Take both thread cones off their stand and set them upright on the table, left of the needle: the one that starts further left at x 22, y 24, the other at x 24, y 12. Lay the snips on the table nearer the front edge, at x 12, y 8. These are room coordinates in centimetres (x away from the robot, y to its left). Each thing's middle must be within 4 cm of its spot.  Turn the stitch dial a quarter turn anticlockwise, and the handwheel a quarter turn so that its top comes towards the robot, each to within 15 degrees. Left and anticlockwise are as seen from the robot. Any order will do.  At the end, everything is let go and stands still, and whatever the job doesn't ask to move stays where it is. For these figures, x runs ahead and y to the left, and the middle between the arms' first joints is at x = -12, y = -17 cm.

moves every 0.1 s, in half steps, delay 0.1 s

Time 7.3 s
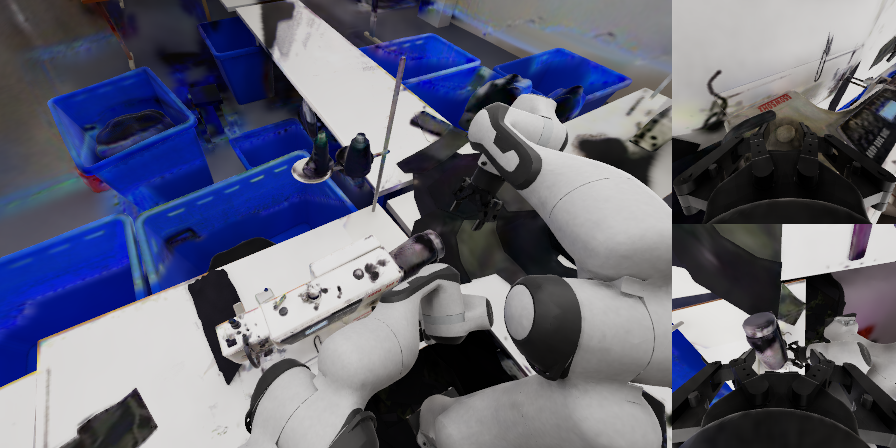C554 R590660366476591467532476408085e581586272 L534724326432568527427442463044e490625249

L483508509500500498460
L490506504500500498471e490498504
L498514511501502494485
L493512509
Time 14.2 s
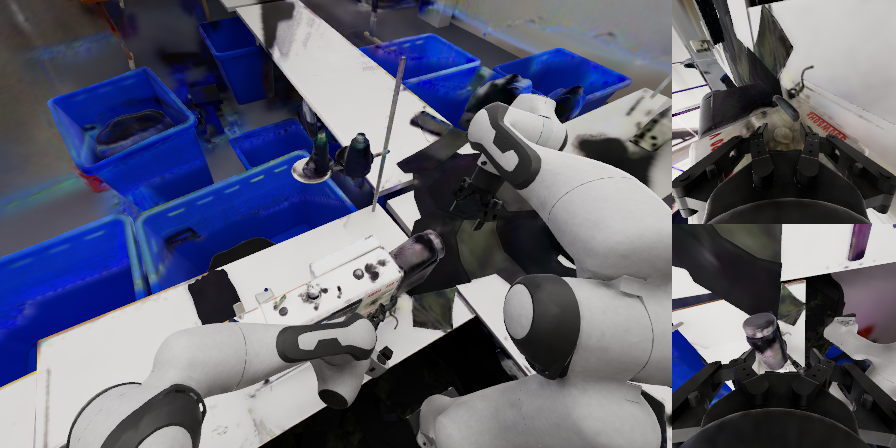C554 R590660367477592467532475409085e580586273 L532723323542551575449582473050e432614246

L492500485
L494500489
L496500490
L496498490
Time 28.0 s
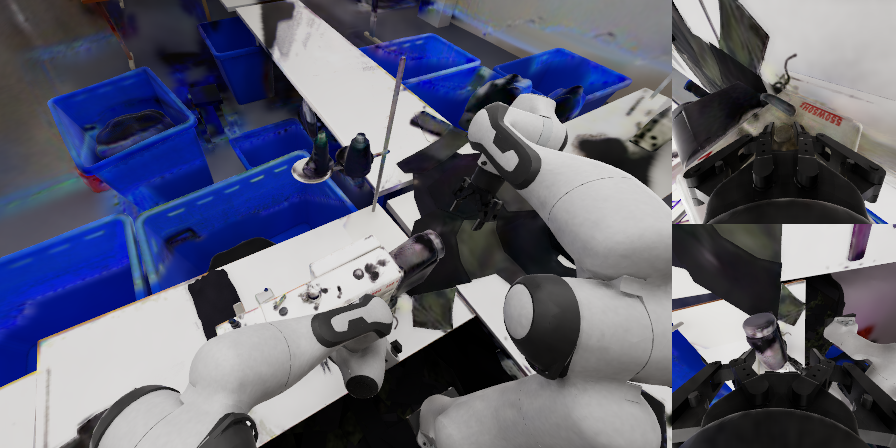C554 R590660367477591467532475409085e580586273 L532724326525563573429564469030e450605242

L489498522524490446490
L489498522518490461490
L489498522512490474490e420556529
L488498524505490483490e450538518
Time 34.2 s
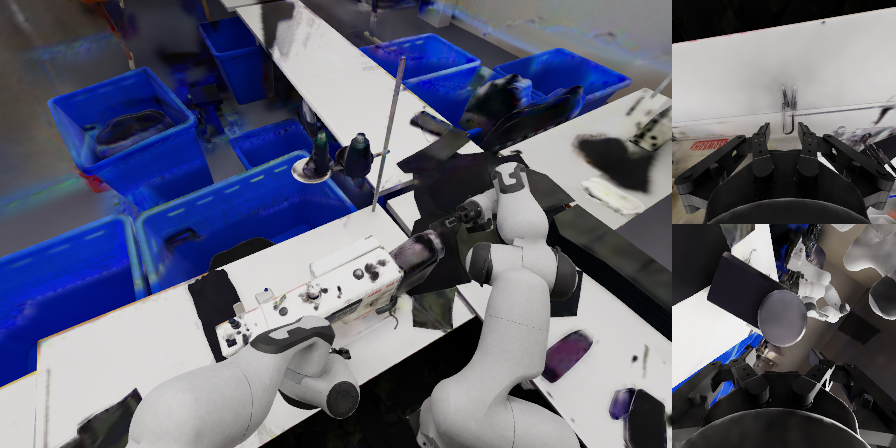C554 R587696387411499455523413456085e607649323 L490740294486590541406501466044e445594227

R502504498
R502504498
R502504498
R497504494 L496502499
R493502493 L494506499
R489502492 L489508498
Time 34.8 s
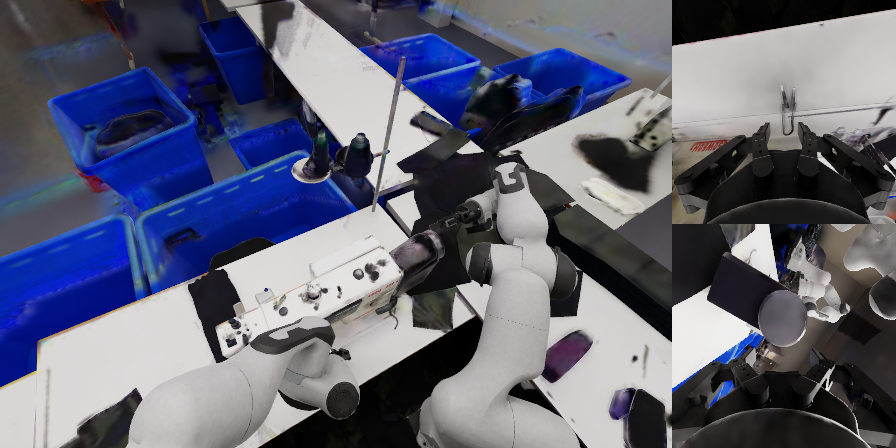C554 R587696387411499455523413456085e607649323 L490740293486590541406501466044e445594227

R484500490 L488514498500500502500
R482496489 L486518500
R484494488 L488520502
R484494488 L490522504
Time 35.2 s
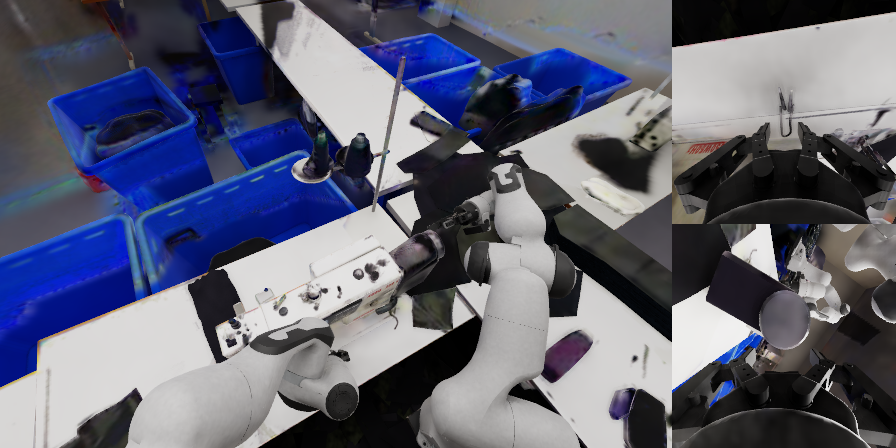C554 R585697386411499454524413456085e605647323 L489741292485590540406500465044e445594227

R484494488 L495526505
R486496488 L499530504
R486496488 L503532504
R484496488 L505534503
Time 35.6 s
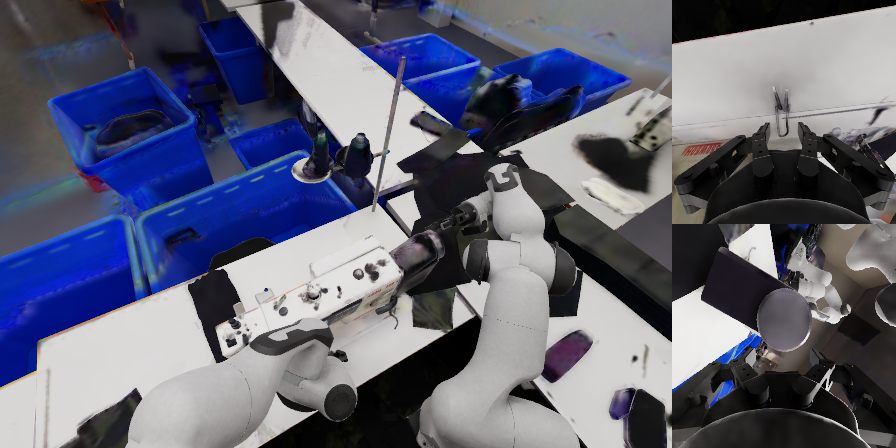C554 R582697385411499454523413456085e603644323 L488742293484590541406498466044e445594228

R486496488 L507536503
R484496488 L507536505
R484496488 L507534505
R486494490 L507532507
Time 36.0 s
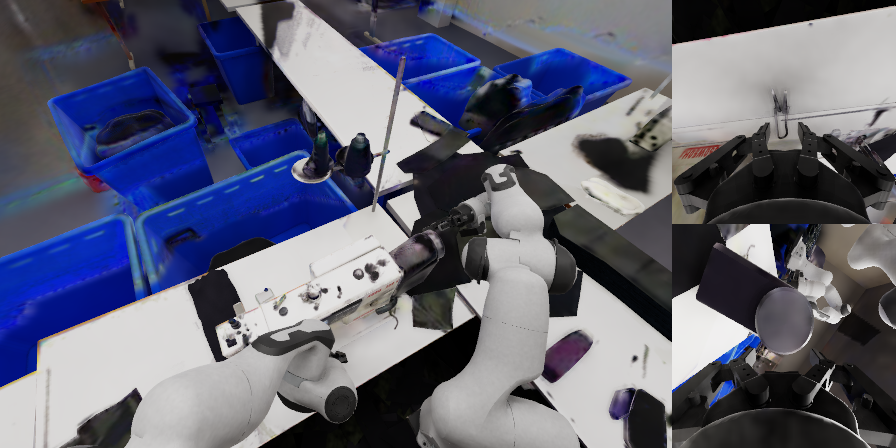C554 R580697383411499454524413456085e601641323 L487743292483590541406498466044e444595229

R484494488 L510532509
R484496488 L510530509
R486496488 L510530511
R490496491 L510530511
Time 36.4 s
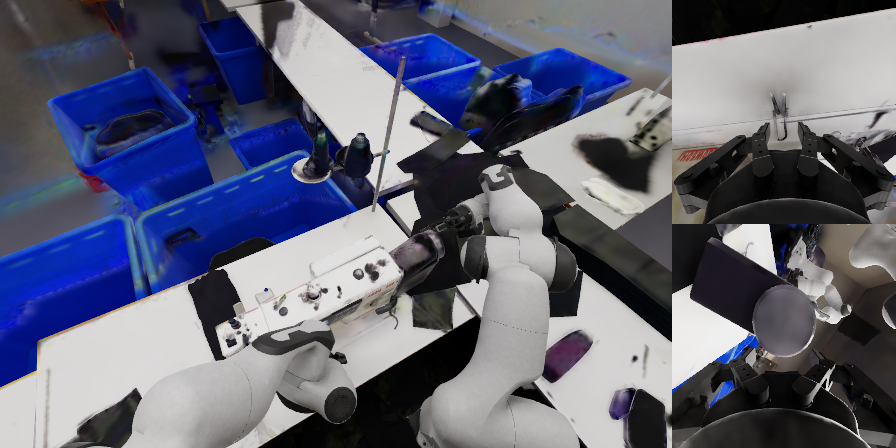C554 R577697382411499454524413456085e600639323 L487744292483590541406498466044e444595229

R495496495 L510532513
R499496496 L510532513
R502496498 L510534513
L512534514
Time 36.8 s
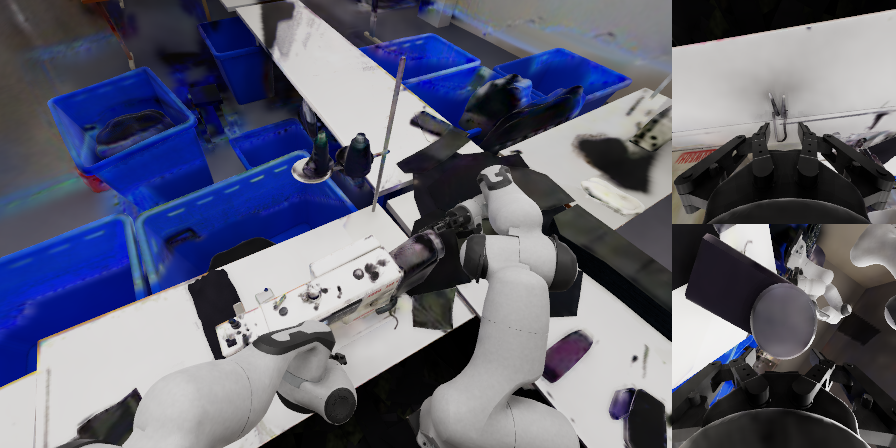C554 R577696381411499455524413456085e599637323 L487745291483590541406498466044e444596230

L512534514501498494500
L513530516501498494500
L513528516501498494500
L511526516
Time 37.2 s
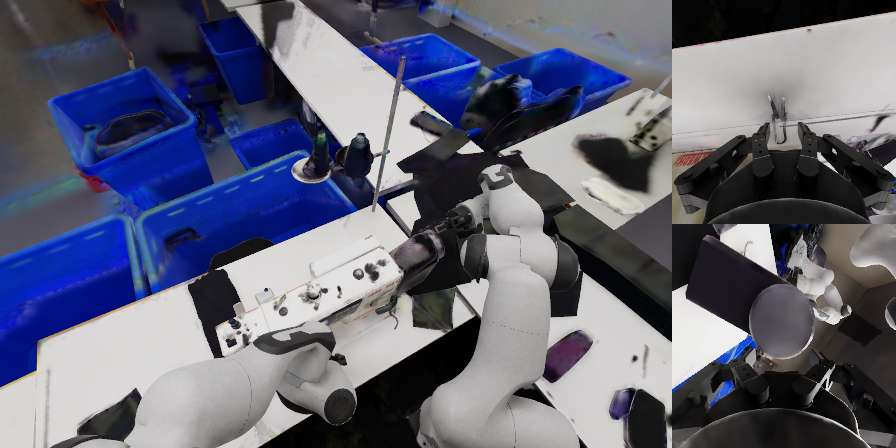C554 R577696381411499455523413456085e599637323 L487746291483590541406498466044e443597231

L511526516
L512526512
L514524502497500494500
L513520494495500497500
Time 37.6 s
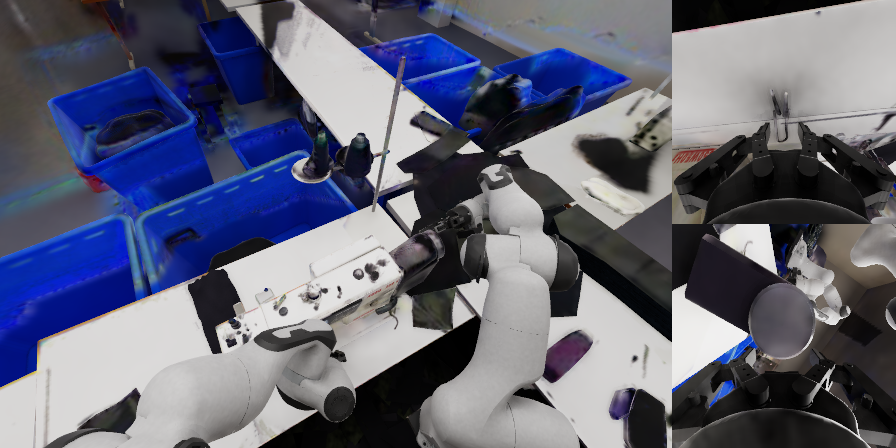C554 R577696381411500455523413456085e599637323 L487747294484589543406499465044e442598233

L509514492
L505506493
L500500500
hold
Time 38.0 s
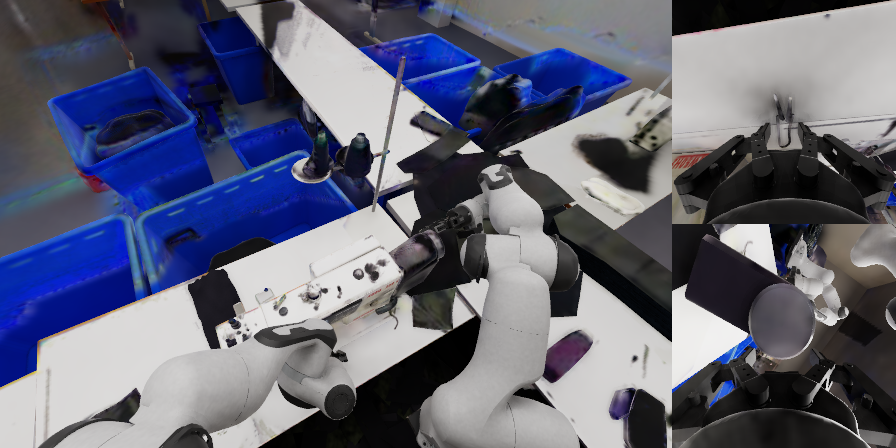C554 R577696381411500455523413456085e599637322 L488749294484590541406500465044e440600235

L500498500
L500496498
L500494498
L499494496
L497492496
L497490494
L497488494
L497486492
L497484492
L496482490
L496480490
L494480491
L494480489
R505506491 L494476491
R509512482 L494474491
R514518475 L494474491
R516520471 L494474491
R511514478 L494474491
R508510485 L494474489
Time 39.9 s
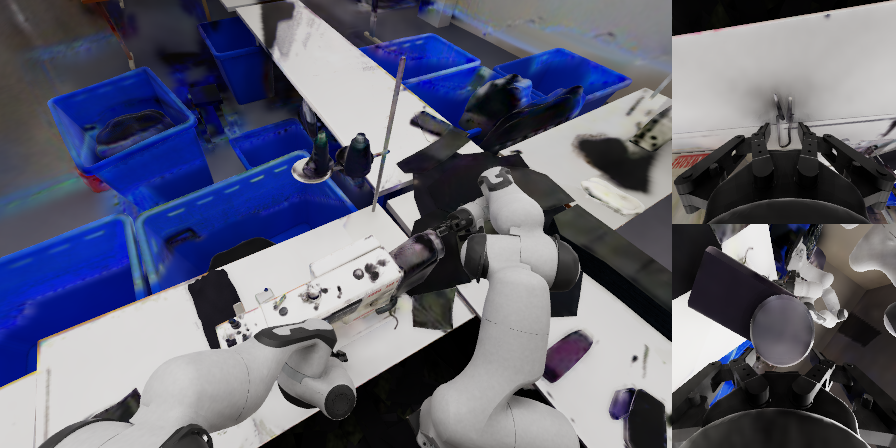C554 R578698379411499454523413456085e599636322 L488749294485590541406500465044e440600235

R506510487 L492474491500500502460
R504510489 L485478492503500504460
R504510489 L483484493503500506460
R505510491 L485490494503500504473
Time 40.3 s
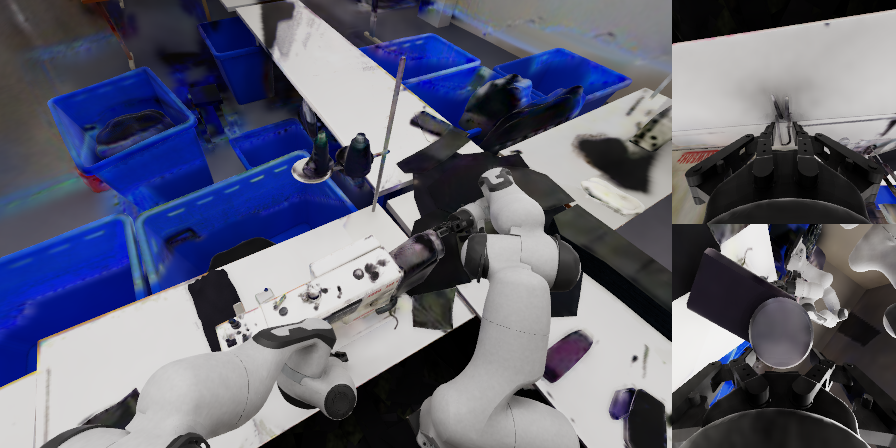C554 R579698378411499454524413456085e599636322 L489746293485590541406501465025e441598233

R505510491 L491494497500500502475
R505510491 L498498500500500500475
R505510491 L503502504500500500475
R505510491 L505504503
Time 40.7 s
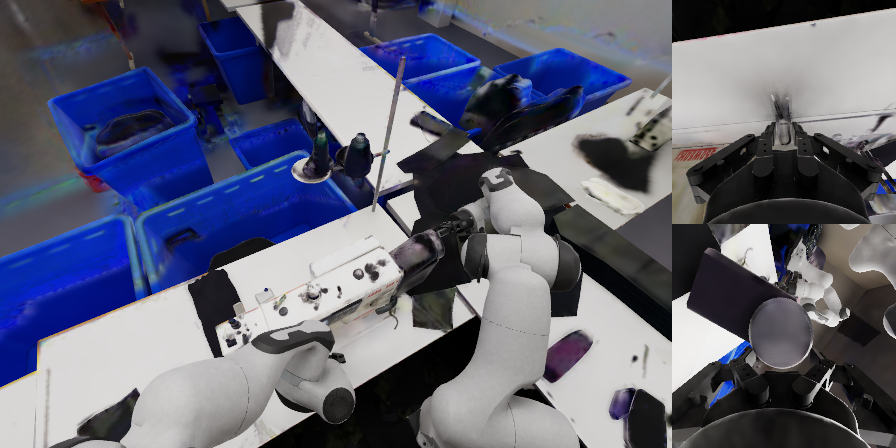C554 R579698378411499454524413456085e599636322 L487745292484590542406500465025e443596231

R505510491 L505504503
R505510491 L505504503
R505510491 L505504503
R505510491500500498460 L505504503
R505510491500500498460 L503504504
R503510491500500498460 L503504504
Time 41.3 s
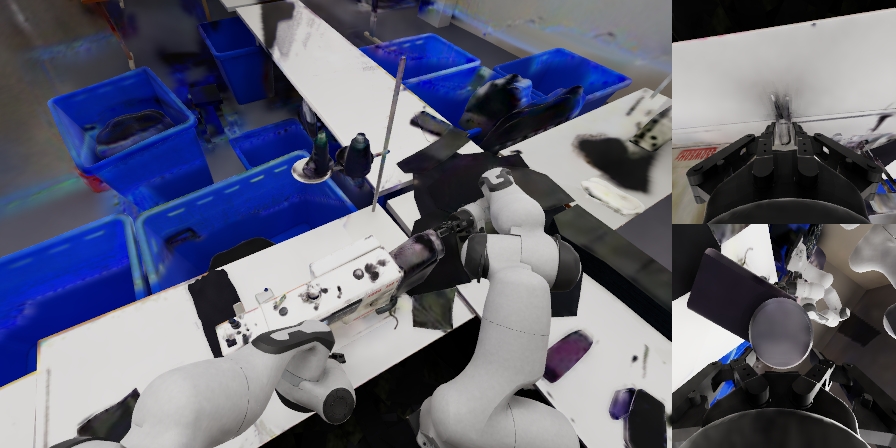C554 R579698378411499454524414456084e599636322 L487745292484589542406500465025e443596231

R503510491 L503504504
R503510491 L503504504
R503510491 L503504504
R503510491 L503504504
R503510491 L502506502
R503510491 L502506502
R503510491 L502506500
R503510491 L502504500
R503510491 L503486495
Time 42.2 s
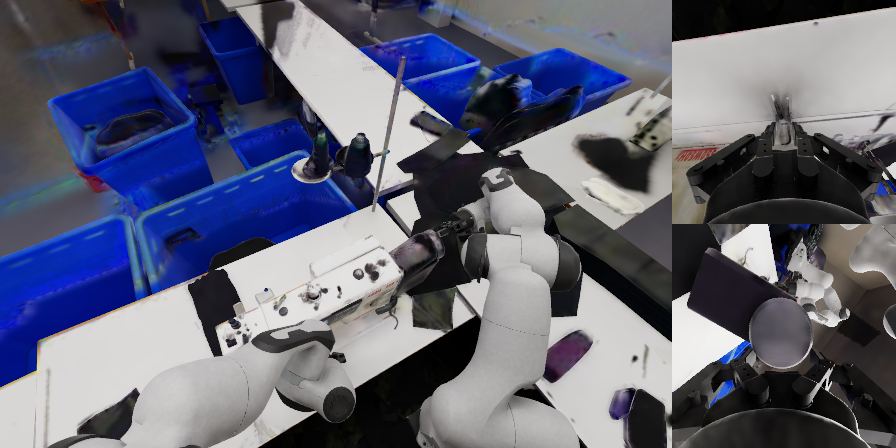C554 R579698378411499454524414455084e599636322 L487745292484590541406500465025e442597231

R503510491 L505472491
R503510491 L504460489
R503510491 L500456490
R503510491 L494452491
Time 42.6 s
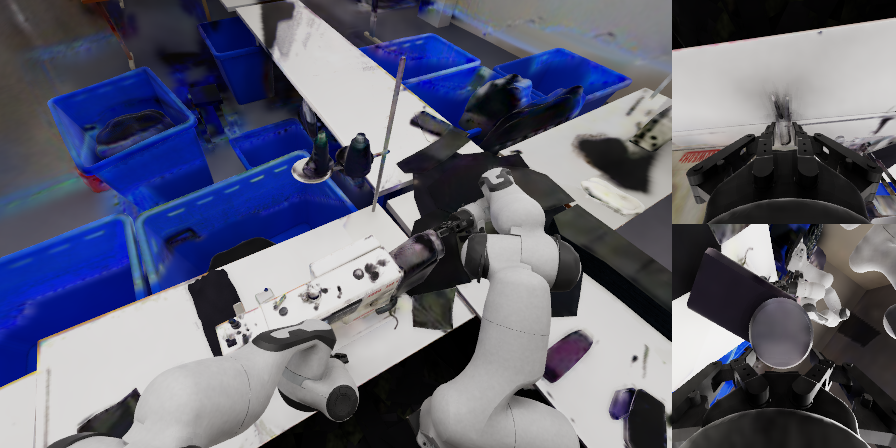C554 R579698378411499454524414455084e599636322 L490745292485591540406500465025e442597231

R503510491 L488452488
R503510491 L483454484
R503510491 L483458481
R503510491 L482460477
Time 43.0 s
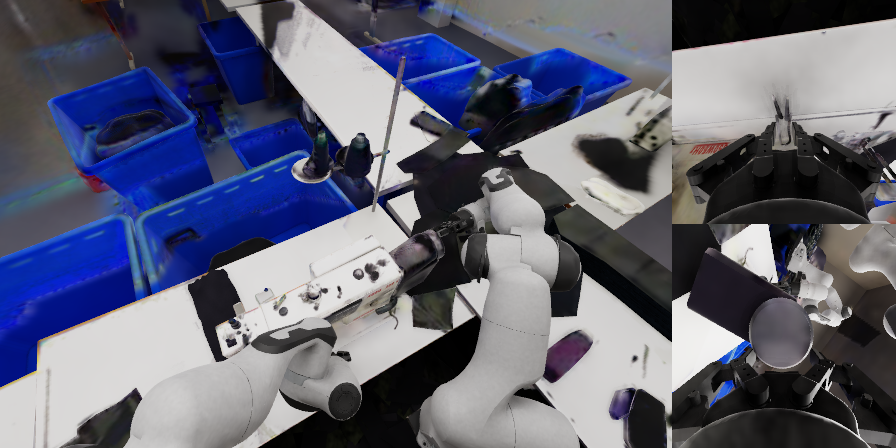C554 R579698378411499454524414455084e599636322 L491740292486591540406501465025e445594227

R503510491 L482462477
R503510491 L480468479
R503510491 L479472481
R503510491 L479478483
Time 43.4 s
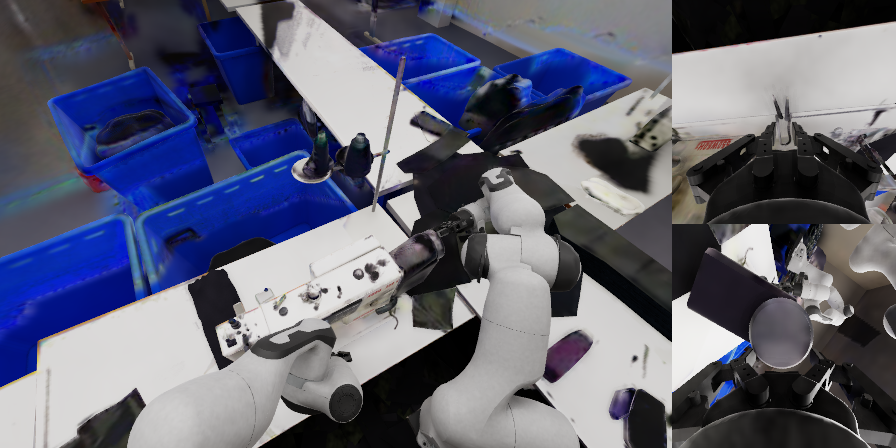C554 R579698378411499454524414455084e599636322 L492738291485590540406501465025e447592224

R503510491 L481482483
R503510491 L481484483
R503510491 L481484483
R503510491 L482484487
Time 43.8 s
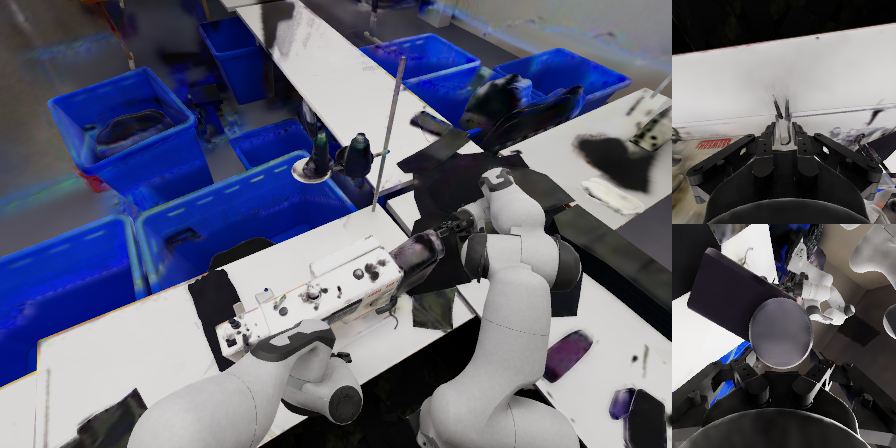C554 R579698378411499454524414455084e599636322 L491737290486591540406501465025e448591223

R503510491 L483482497505500503490
R503510491 L487482504505500503490
R503510491 L491486510
R503510491 L497492509
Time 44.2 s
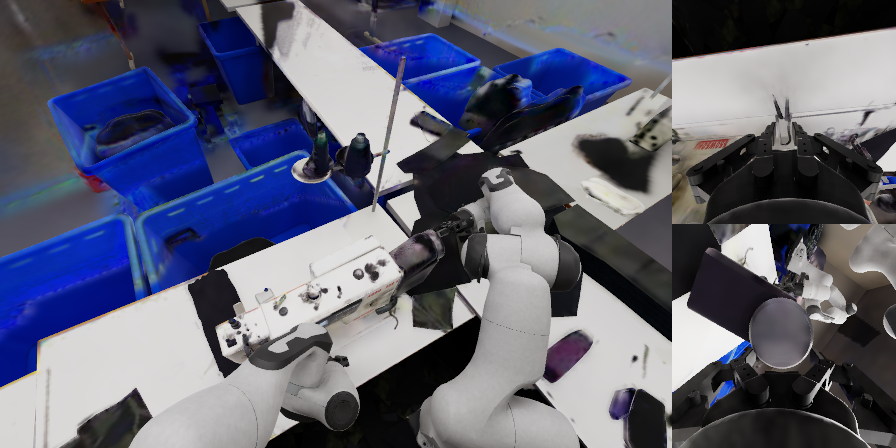C554 R579698378411499454524414455084e599636322 L489736289485590541406500465025e450589219

R503510491 L501498504
R503510491 L504504501
R503510491 L504506499
R503510491 L504506499
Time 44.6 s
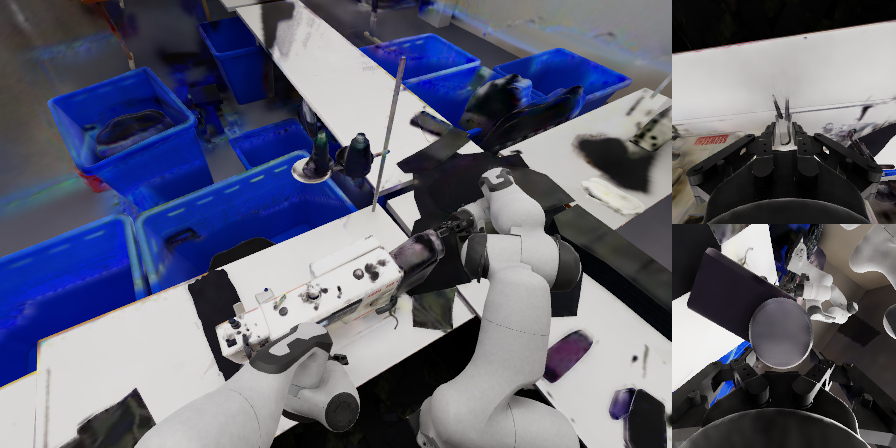C554 R579698378411499454524414455084e599636322 L489735289484589542406500465025e451588218

R503510491 L504506499
R503510491 L504506499
R503510491 L504506499
R503510491 L504506499
R503510491 L504506499
R503510491 L504506499
R503510491 L504506499
R503510491 L502506502
R503510491 L502504502
R503510491 L501502504
R503510491 L499498506
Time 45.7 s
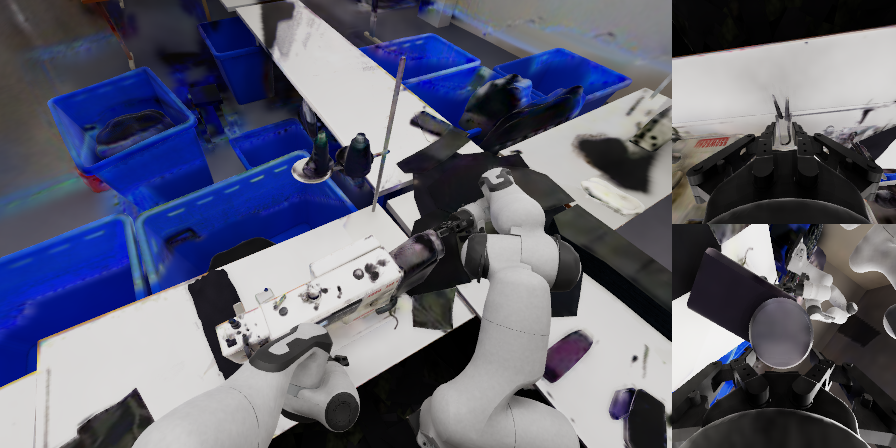C554 R579698378411499454524414455084e599636322 L489736288485590541406500465025e450589218

R503510491 L497498509
R503510491 L499496508
R503510491 L499498506
R503510491
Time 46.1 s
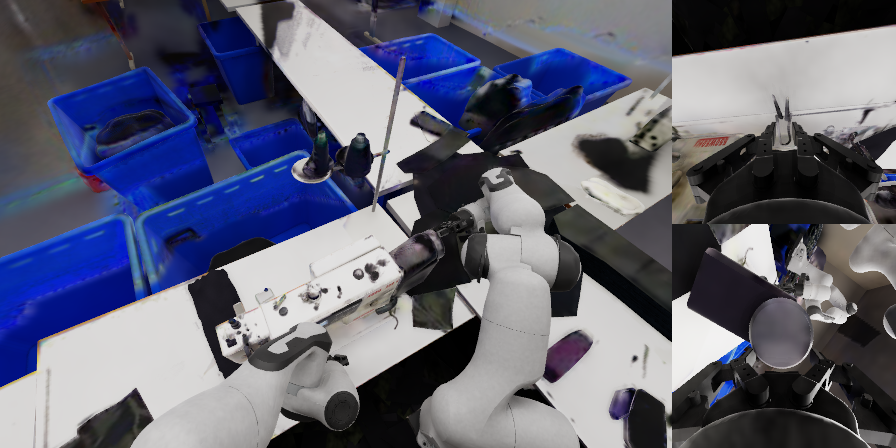C554 R579698378411499454524414455084e599636322 L489735289485590541406500465025e450589219

R503510491
R503510491
R503510491
R503504493509500503490 L484500488500484502490
R501498496518500509490 L468498475502466502490
R503496493533500517490 L451498459502448502490
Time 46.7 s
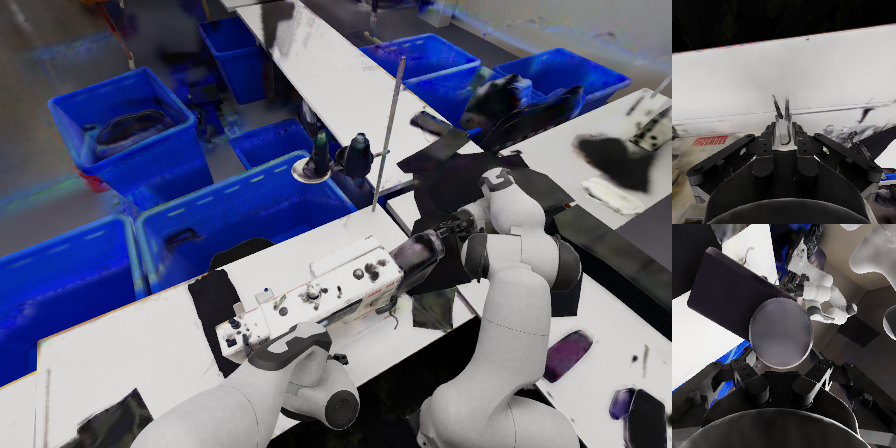C554 R579698378411499454525415454084e599636322 L488735289484590540407500462025e450589219

R505492491544500523490 L438496445502436502490
R506492489551502526490 L429490439505430503490
R506492487555502529490 L423482438507428507490
R508492487555502529490 L417476439510426509490
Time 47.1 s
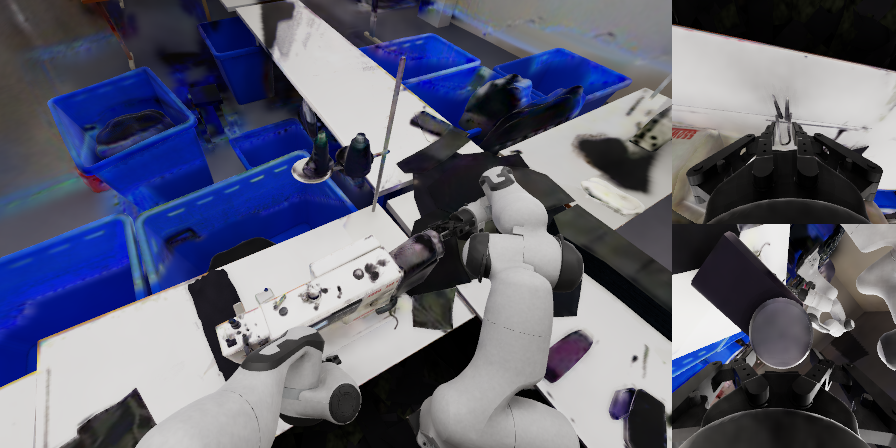C554 R579696377412500453535433434084e599634321 L482738282474592529426500433025e452588216

R508494485556502531490 L413474439510426511490
R508496485556502531490 L411476440512426510490
R508496485556502531490 L409478440512428510490
R508498485555502529490 L407482440512428510490
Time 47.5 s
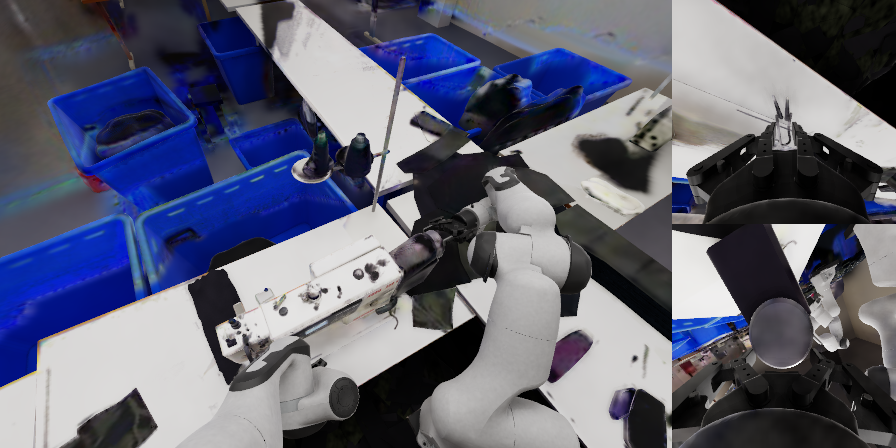C554 R580695375411500454543462418084e601632320 L472737274464592516455498411025e458585209

R508500485557502529490 L407486438510426511490
R507502483557502529490 L403490439510426511490
R507502483557502527490 L403492439510426511490
R508504485555502527490 L400496435510426509490
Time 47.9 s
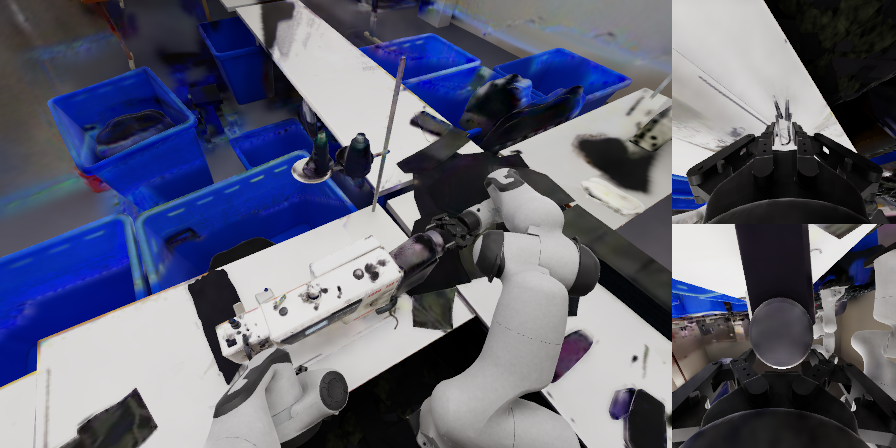C554 R581694373411499454546491412084e603630318 L463737266459591503485497401025e461584205

R508506485555502527490 L398500434510426509490
R508508485555502527490 L396502432510424509490
R508508485557502529490 L393506430510424509490
R506508487549502524490 L397508430508426509490
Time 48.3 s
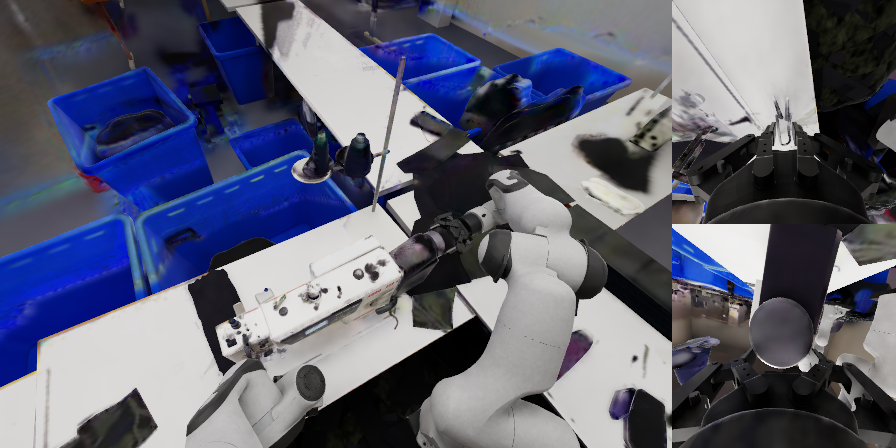C554 R583694371412499453545524414084e604629317 L450739257460591488521497402025e460584204

R504508489539502518490 L400510431508428509490
R503506493524502510490 L422516442507444507490
R501506496513502504490 L440524455507458507490
R502504498 L463534470505476505490
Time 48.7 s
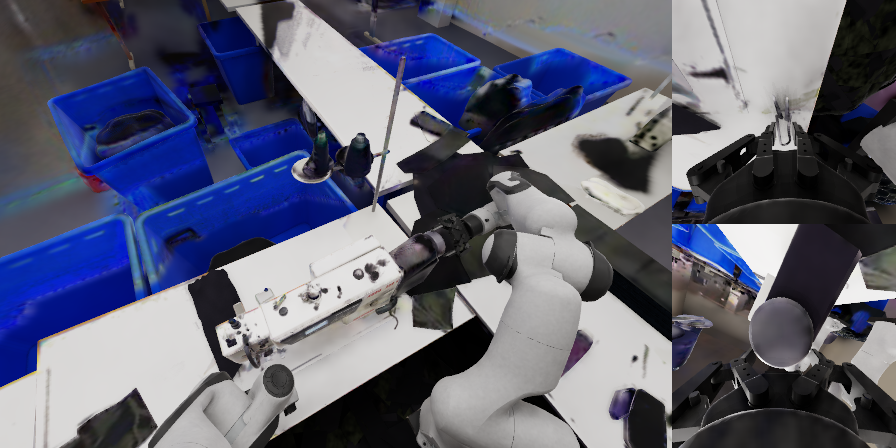C554 R583695370412500453542545421084e606628316 L436741248463590477550499413025e455584205

R500504498 L479544481504484501490
R500504498 L494536489504490499490
R500504498 L498524498504492499490
R500504498 L497510507502494500490
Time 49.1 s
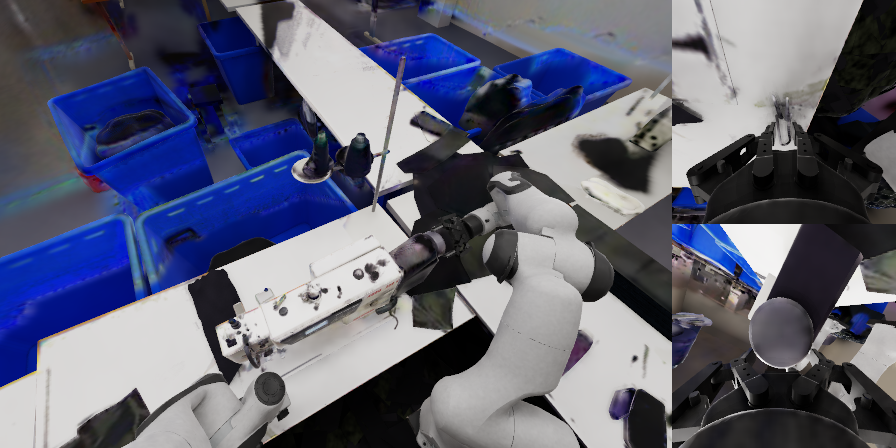C554 R583695369412500453541546422084e606628316 L433746244463590475555500417025e447586209

L495502509505494503490
R500500500 L500500500500500500490
hold
hold
